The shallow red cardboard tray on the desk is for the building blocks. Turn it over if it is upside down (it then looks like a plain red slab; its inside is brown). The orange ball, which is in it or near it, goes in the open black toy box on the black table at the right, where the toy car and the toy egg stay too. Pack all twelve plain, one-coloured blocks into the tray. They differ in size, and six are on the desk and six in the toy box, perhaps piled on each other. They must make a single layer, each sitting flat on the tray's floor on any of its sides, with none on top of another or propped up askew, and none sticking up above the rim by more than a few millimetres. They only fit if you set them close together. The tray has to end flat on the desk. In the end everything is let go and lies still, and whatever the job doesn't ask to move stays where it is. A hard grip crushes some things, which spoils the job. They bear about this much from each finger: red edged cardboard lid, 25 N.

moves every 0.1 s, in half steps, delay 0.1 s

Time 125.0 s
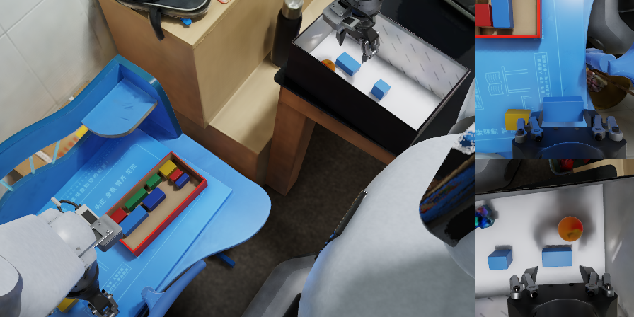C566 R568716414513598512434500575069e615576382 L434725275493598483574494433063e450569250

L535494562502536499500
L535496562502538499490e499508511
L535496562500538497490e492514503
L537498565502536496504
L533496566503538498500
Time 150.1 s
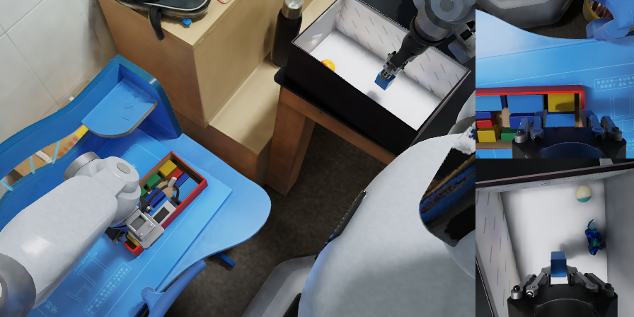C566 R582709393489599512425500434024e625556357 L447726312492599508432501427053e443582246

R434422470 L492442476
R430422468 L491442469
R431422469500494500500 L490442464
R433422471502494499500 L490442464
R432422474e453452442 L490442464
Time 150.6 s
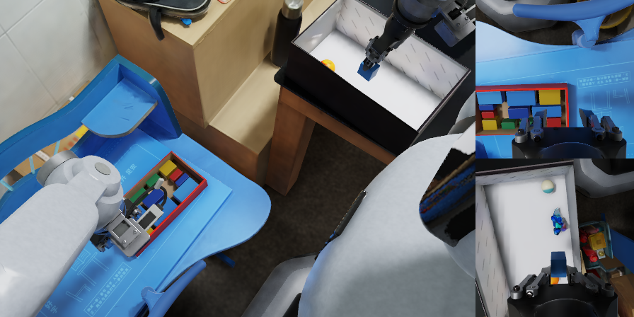C566 R566689385489599512426499433024e622545344 L445711305492599508432501427053e445572235

R437428473500494500500e445452441 L492448466
R448436474499494498500 L493452470
R463454485 L494466479
R474468492 L495476486
R489484496e473484478 L500490490
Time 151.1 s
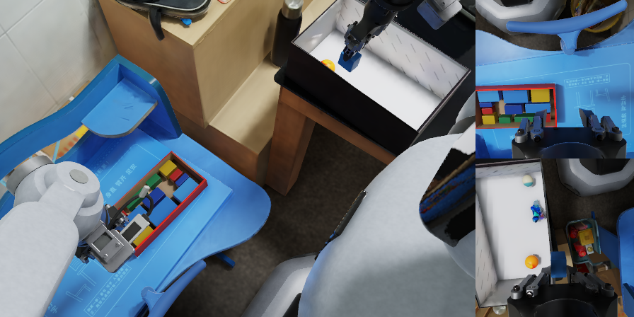C566 R553673379489599511427499431024e613536332 L443700298492599508432501427053e449566223

R496494501e477488487 L502496496
hold
hold
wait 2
R498500504500498497500e492498503
R492500516505496494500e480496510
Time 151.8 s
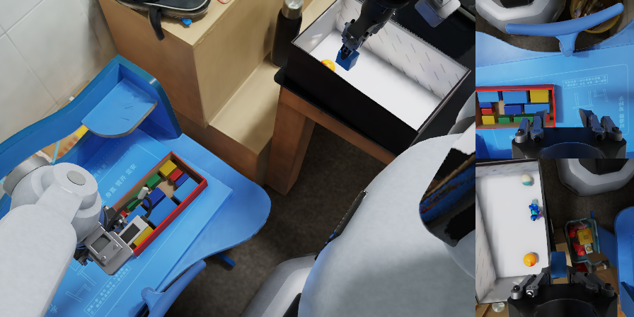C566 R552672379489599511428500431024e609535330 L443699297492599508432501427053e449565222

R480500530510494493500e466496521
R464502542513490490500e449496532
R449506552516486488500e431498545
R427510553519482488500e419502555
R407518546520480490500e408510560
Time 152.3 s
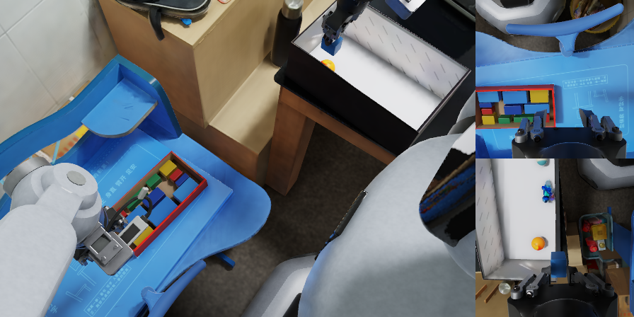C566 R543673389496598522434514426024e596534338 L443699297492599508432501427053e449565222

R386528535518478491500e397522569
R367540516514478495500e389534575
R351552496510480497500e384548576
R343564472506482501500e384564576
R339576444502484506500e387578573
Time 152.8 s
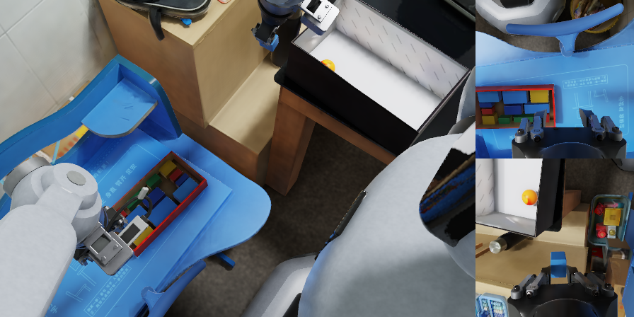C566 R511682395496594535449529419024e570543355 L443699297492599508432501427053e449565222

R346582421496488508500e392592570
R359586398489494509500e400604564
R372582389487500510500e411614558
R390578380483506508500e421620548
R411574377479510506500e432620539
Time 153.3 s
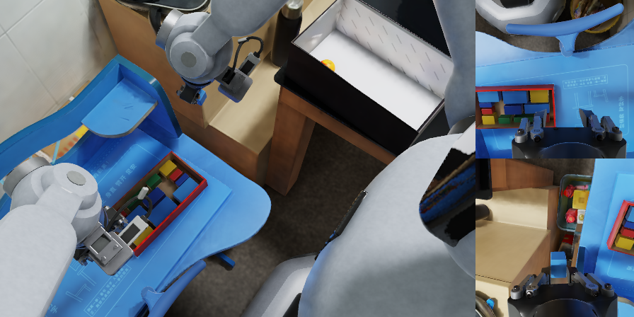C566 R476703373488595530451521415024e545568372 L443699297492599508432501427053e449565222

R429564383478514504500e446618531
R446556393477518503500e458612524
R461546406478518501500e469602519
R475538421482518499500e477590513
R483530435485516497500e483574508
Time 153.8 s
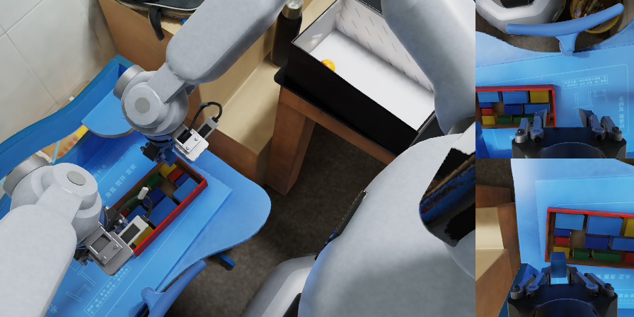C566 R462717347489598515439505421024e533595379 L443699297492599508432501427053e449565222

R489520453488510497500e490554503
R492510473492506499500e497530502
R496504491e498512501
R499500498
hold
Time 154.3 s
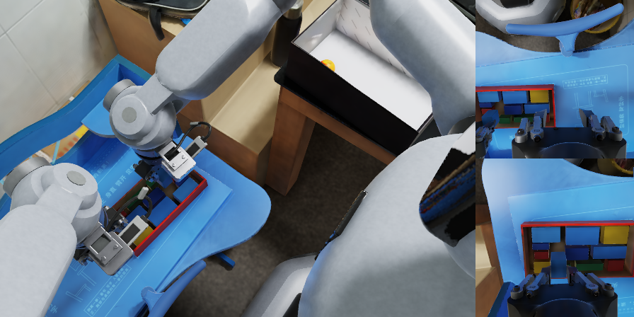C566 R460721339492599508433501426024e530606379 L443699297492599508432501427053e449565222

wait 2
R502510499
R503520498
R503530498
R502532499
R503526500
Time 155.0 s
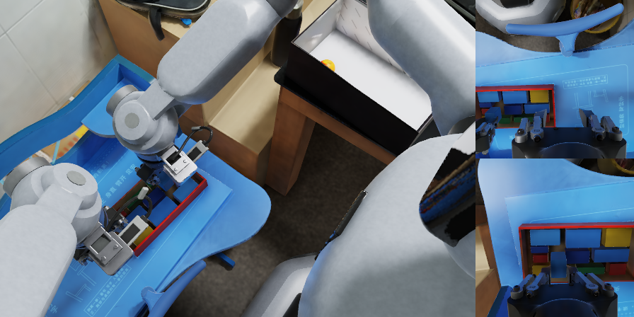C566 R460725338492599508433500426024e530608379 L443699297492599508432501427053e449565222

R503524500e502530503
R500526500e502534503
R502524499
R500516500
R500514500
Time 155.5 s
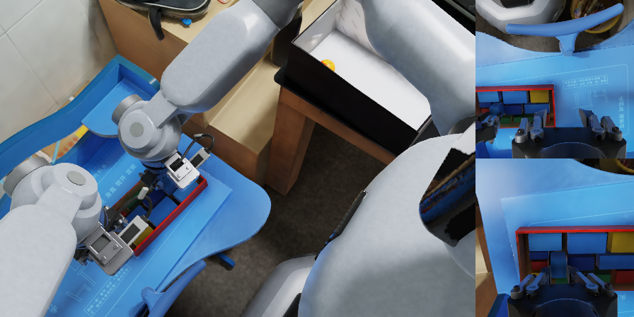C566 R460731338492599508433500426024e530613379 L443699297492599508432501427053e449565222

R500510500500500500514
R500504500500500500507
hold
hold
hold
